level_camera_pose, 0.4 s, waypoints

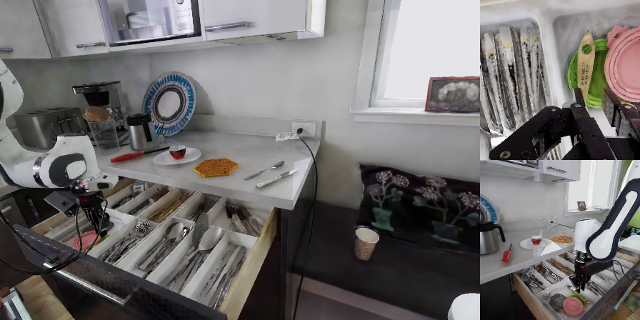R -512 514 655, -3 100 -3, -83 -1 56, 26. Camera 412, -2 39 92, 100 6 0
R372629414497600497417499556026

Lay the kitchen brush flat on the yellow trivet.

R373639414498600497418500557026
